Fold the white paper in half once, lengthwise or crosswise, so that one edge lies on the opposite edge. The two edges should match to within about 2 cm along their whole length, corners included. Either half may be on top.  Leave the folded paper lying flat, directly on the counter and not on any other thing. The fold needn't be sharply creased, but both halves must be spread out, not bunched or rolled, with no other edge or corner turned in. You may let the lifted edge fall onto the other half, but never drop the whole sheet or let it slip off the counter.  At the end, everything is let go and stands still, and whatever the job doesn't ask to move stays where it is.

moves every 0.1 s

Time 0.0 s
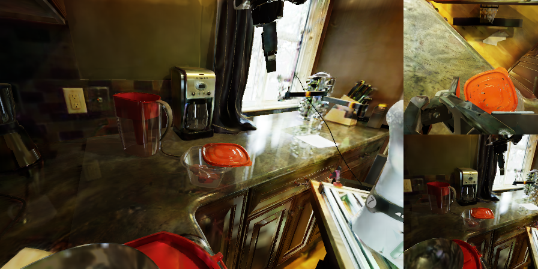C522 R548504374526597499471507405088e642443333

R510501506501505500460
R520502513501510500460
R538503524502519501460
R554504533504525501460
R570505540505531501467
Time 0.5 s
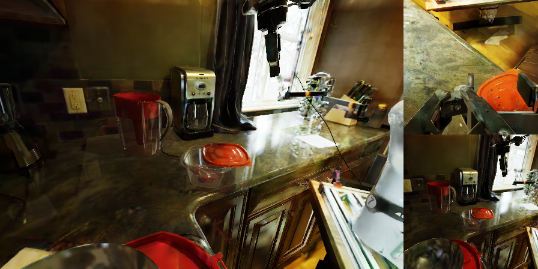C522 R555505381525597496455508411051e645444332

R579505542506535502477
R583506542506538502486
R584508541506539502500
R582509540507539502500
R580510541507539502500
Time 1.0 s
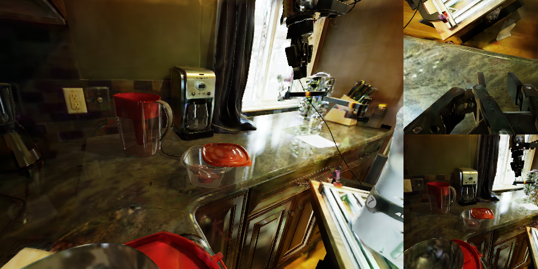C522 R585506399521597490420512441033e655447324

R578510542507538502500
R576510544508538502500
R574511545508539502500
R573510545508539502500
R573510546508539502500
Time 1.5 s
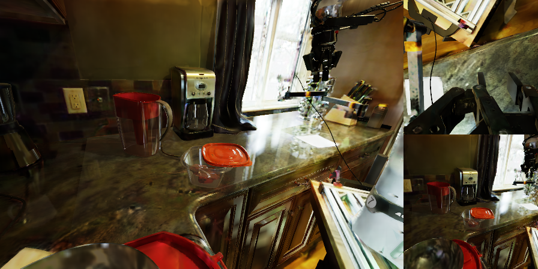C522 R613509416514598488402512486033e657449319

R573510546507539501500
R574510548507539500500
R574509550506539500500
R574507553505539499500
R574506555505539499500
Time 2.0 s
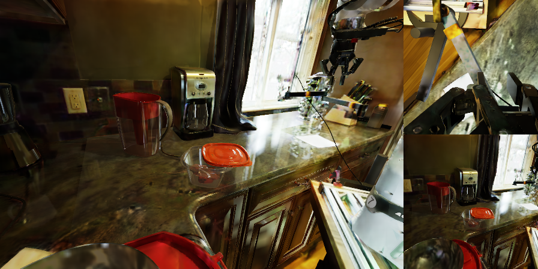C522 R641512432505599491406508534033e654448320

R575510556504540499500
R574515555504540499500
R568529552504540500500
R562542549504540500500
R549559540504540500500
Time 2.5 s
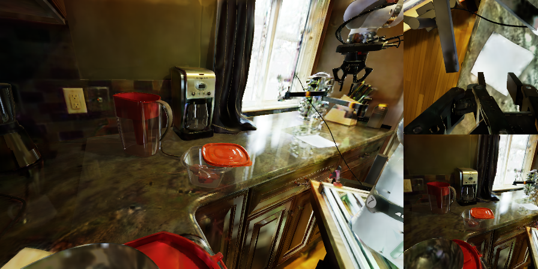C522 R666522449501600496433504574033e647444333

R538572532503539500500
R524582521503534500500
R514589513503530500500
R507591506502522500500
R503592502502516501500
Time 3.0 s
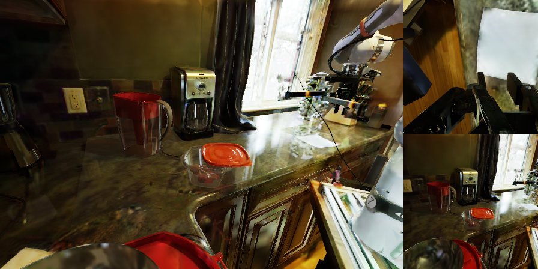C522 R673552456500600499463501593033e640444349

R503584501501510501500
R504576501501507500500
R506562501501503500500
R506552502
R506537502
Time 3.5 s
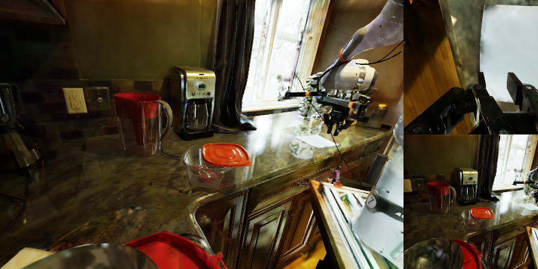C522 R673577455499600498471502596033e633447364

R505526503
R504515503
R503507503
R502502502
R502500503
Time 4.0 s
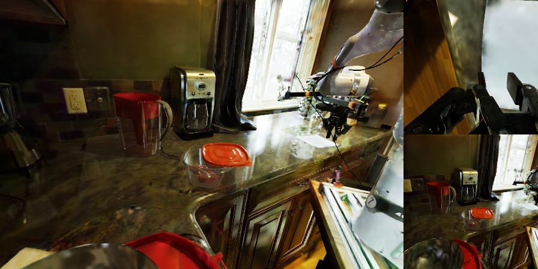C522 R674582456500600498471502596033e631449369

R502500503
R501500502
hold
hold
hold
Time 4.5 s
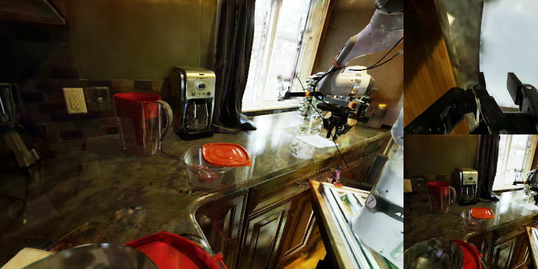C522 R675582456499600500470500595033e631449369

hold
hold
R498502497
R497504496
R496505496
R495506496
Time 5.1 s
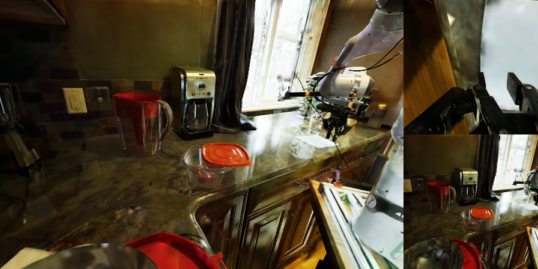C522 R674583456499600500470500595033e631449369

R495506496
R495505496
R495506496
R495506496
R495505496
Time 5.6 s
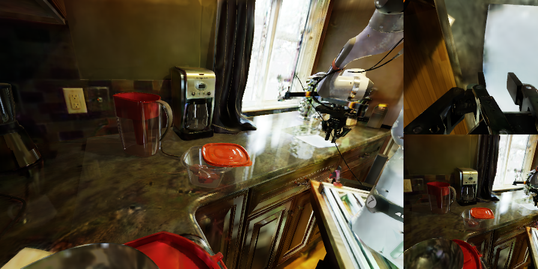C522 R672585454499600500470500595033e631449369

R495506496
R494507496
R495506497
R495506497
R495507496
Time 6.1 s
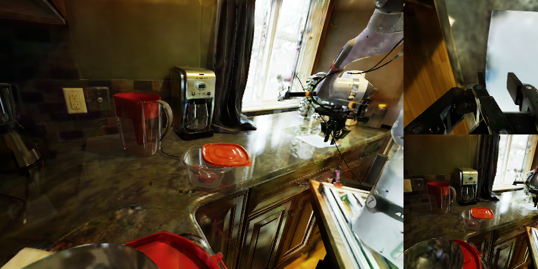C522 R671587453499600500470500595033e630449369

R495506497
R495507496500499499500
R494507496
R495507497
R496507498
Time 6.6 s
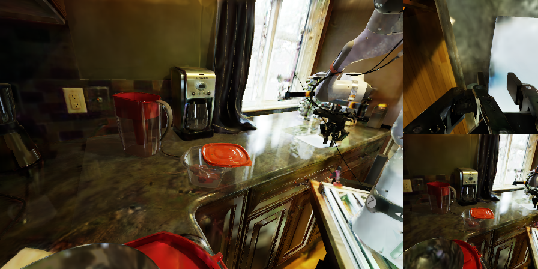C522 R670589452499600500470500595033e630450369

R497508499
R499508500
R500510500
R500510500
R501511500
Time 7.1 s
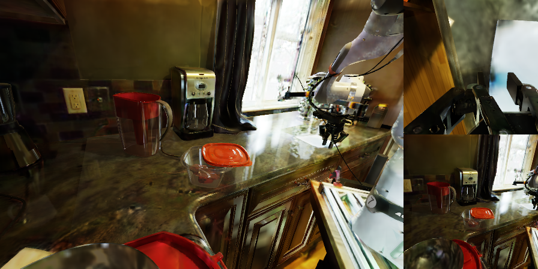C522 R669591452499600501470499595033e630450370

R501511500
R500500500500500500500
hold
hold
hold
R500500500500500500466
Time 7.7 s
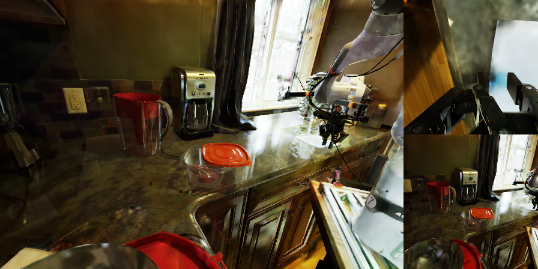C522 R669591452498600501470498595032e630450370

R500500500500500500466
R500500499500500500469
R500502497499500500479
R499502497499500500488
R499502497499500500491
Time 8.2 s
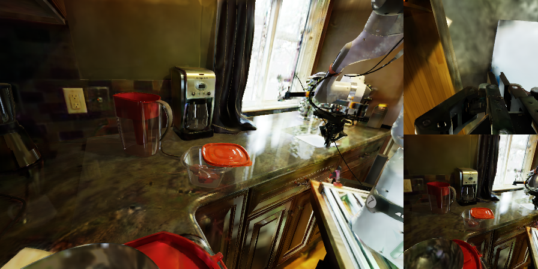C522 R669591452498600502470498595009e630450370

R499502498499500500491
R499502498499500500491
R499502498
R499502498
R499501498
R499501498
R500488498492500497491
R500474497484501494491
R499461504479501492491
R500450516479502491491
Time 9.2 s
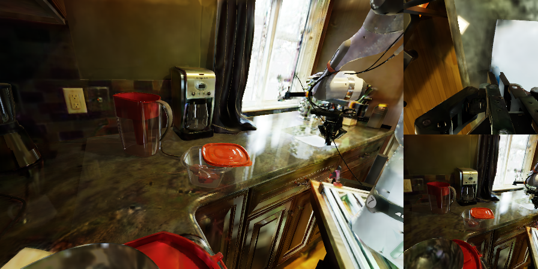C522 R667586450501599487468513594009e628450371

R501446529479503490491
R502448537478503489491
R502459545481502489491
R501470551483502489491
R502483543488502491491
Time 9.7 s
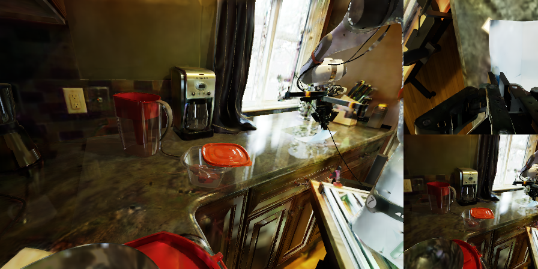C522 R663570460508594466469535588009e622456380

R499493545492502494491
R498499548496503496491
R499498540498503498491
R497503542499503498491
R495509543499503499491
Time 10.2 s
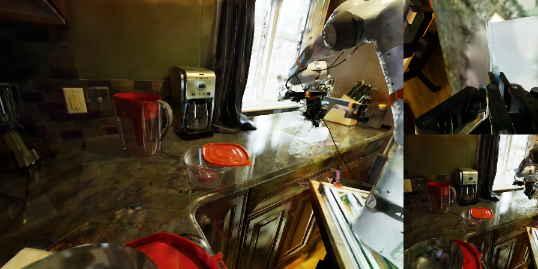C522 R661572473512591461471541587009e617467393

R495509539
R495516538
R496519536
R496519533500503499491
R498511526500503499491
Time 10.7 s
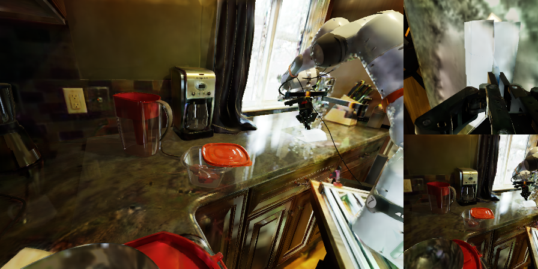C522 R658580483512591461470541586009e617477402

R498509522500503499491
R498507519500504499491
R498507517501504500491
R499507516501504500491
R499506514500503500491
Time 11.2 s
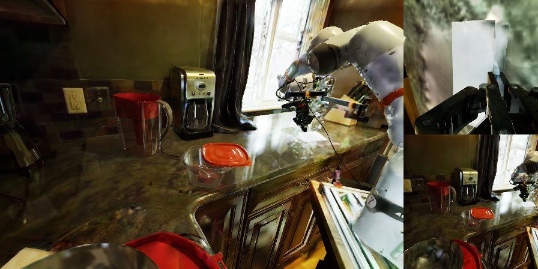C522 R657585487512591461470541586009e617483405

R500504513500503499491
R499504512500503499491
R499504511501504499491
R499505510501504500491
R500503509501504500491
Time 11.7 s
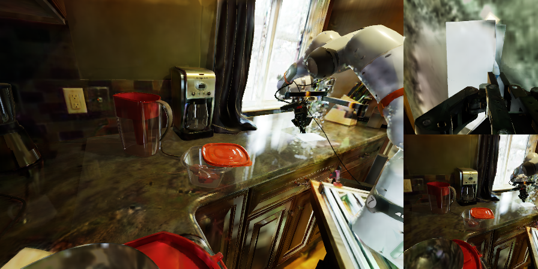C522 R657587489512591460470542586009e617485407

R501501509501504500491
R501500509501503499491
R501499509501503499491
R500498508501503499491
R500498508501503499491
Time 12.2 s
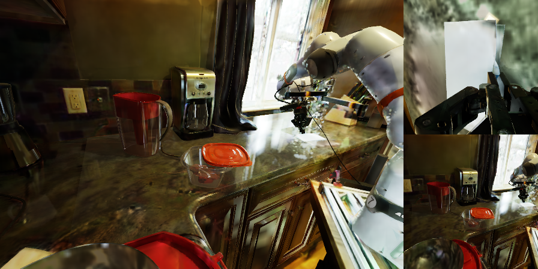C522 R657588490512591461471541586009e618486407

R501498506
R501498503
R501499501
hold
hold
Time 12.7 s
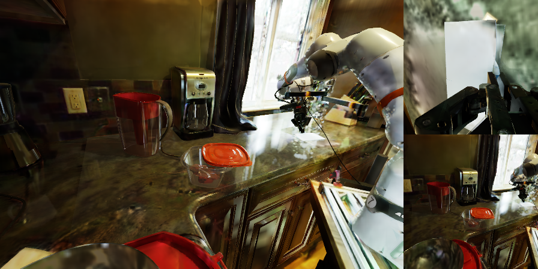C522 R657588491511591461473541587009e619487408

R500499499499500500525
R501497500499500500525
R500492502500500500524
R500487505500500500515
R501475507505500501506
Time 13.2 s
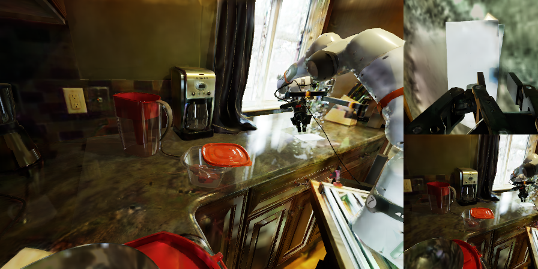C522 R656586492511591461473541587033e620486408

R502464507509499502500
R505449501514499504500
R507436495518499505500
R508429484521499507500
R507428474522498509500
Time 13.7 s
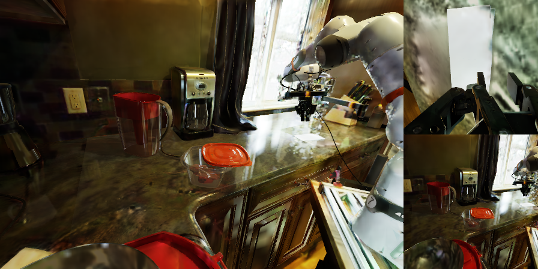C522 R661568497509597476474525593033e621475401

R504438467521497509500
R502449464519496509500
R498466466516496508500
R496480471512496506500
R494492477508496504500
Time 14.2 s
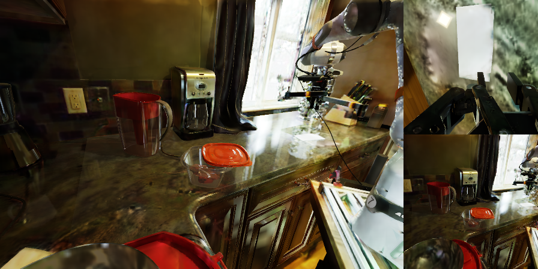C522 R664550490502600495474505596033e625457383

R494499483506496503500
R495503488504496502500
R497503490503496501500
R498502492503496501500
R498501492503496501500
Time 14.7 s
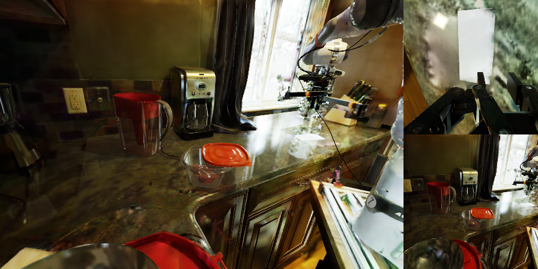C522 R663550489501600498473503596033e625455379

R499501491502497501500
R499502491
R500503492
R500503496
R500503499
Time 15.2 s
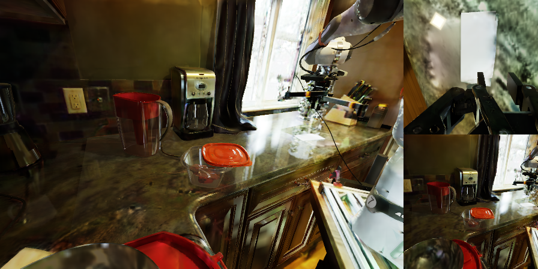C522 R662550486499600499470501596033e626453376

R501502501
R501501502
R501500502
R501500503
R501500503
R501500503
R501500503
R501500503
R501500503
R501500502
R501501502
hold
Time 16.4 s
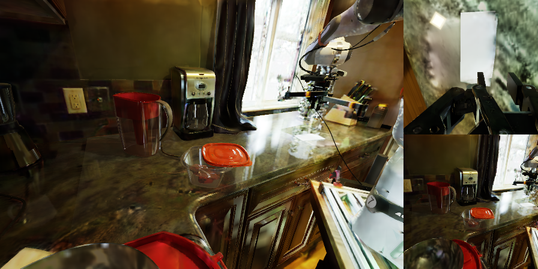C522 R662550487500600499470501595033e626453376

hold
hold
hold
hold
hold
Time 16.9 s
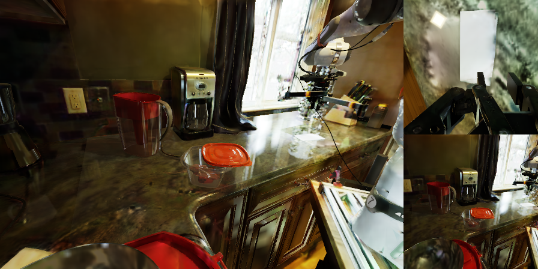C522 R662550487500600499470501595033e626454377

hold
hold
hold
hold
hold
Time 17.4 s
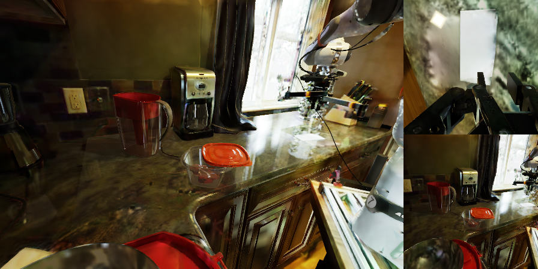C522 R663550487500600499470501596033e626454377

hold
hold
hold
hold
hold
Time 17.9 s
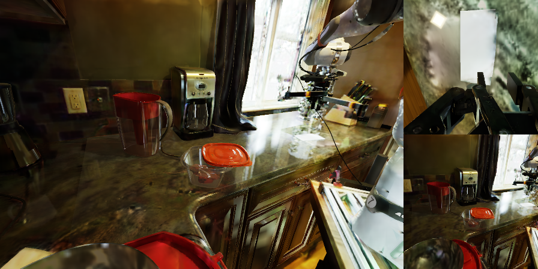C522 R663550487500600499471501596033e626454377

done
